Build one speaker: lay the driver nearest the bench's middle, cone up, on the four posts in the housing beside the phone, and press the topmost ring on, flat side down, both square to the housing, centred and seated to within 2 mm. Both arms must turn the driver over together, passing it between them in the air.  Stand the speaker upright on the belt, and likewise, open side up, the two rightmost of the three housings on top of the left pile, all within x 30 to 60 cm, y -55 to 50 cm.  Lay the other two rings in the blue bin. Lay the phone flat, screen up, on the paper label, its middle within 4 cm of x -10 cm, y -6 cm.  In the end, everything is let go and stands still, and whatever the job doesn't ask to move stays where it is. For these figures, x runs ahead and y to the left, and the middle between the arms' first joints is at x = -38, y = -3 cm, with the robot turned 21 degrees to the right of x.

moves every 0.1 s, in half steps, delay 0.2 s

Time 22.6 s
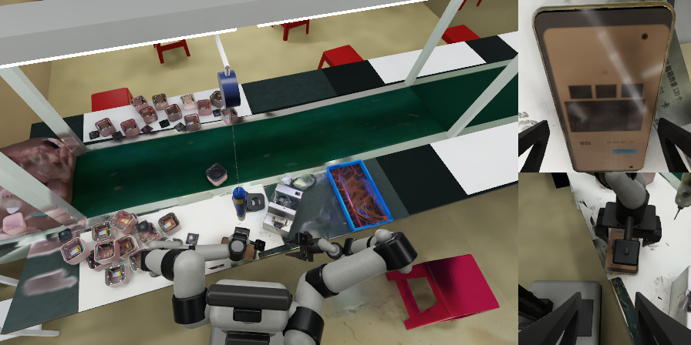C559 R529779331414551506506500600045e587678301 L480821345490600502480500402089e415743311

L468490496494496502500
L464490498494496502500
L464488502496494502500
L468490498496496502500
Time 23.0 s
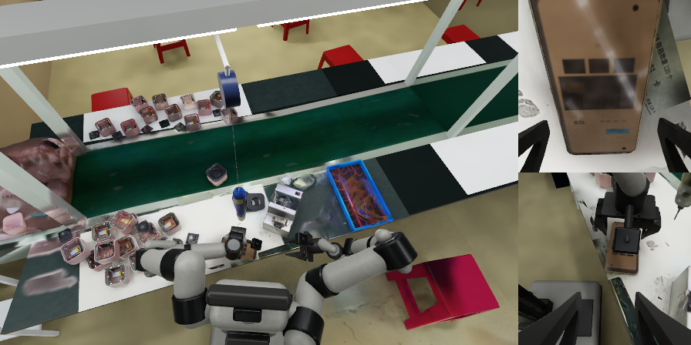C559 R529779331414551506506500600045e587678301 L475818344489599500482498402089e412740310

L468490500496496502500
L476492500
L476494502496496502500
L474494502
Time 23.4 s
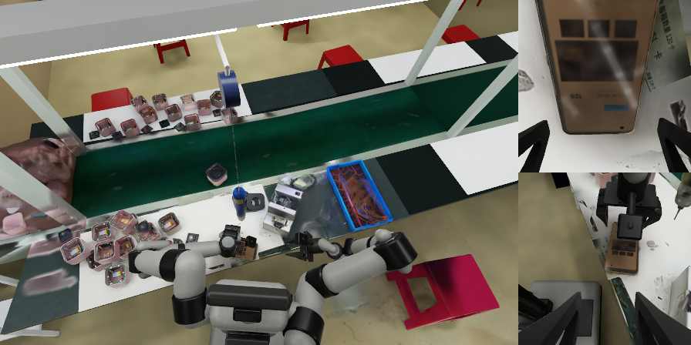C559 R529779331414551506506500600045e587678301 L470816345488599498485496401089e408737309

L468494506498496502500
L468494502496494500500
L470496502496494500500e486476495
L468496502e486474495
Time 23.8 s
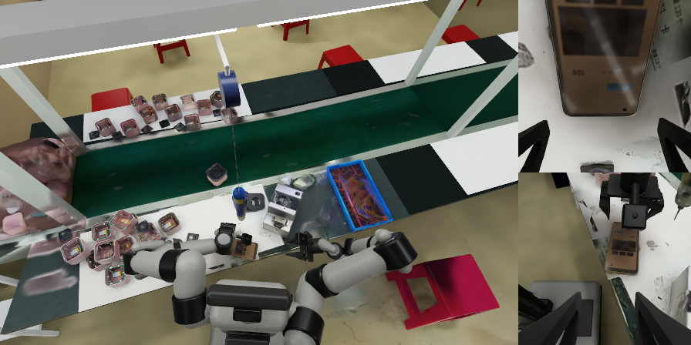C559 R529779331414551506506500600045e587678301 L464814347488599496488495401089e405733307

L466494506498498502500
L470496506
L477494510500496500500
L476496508500494500500
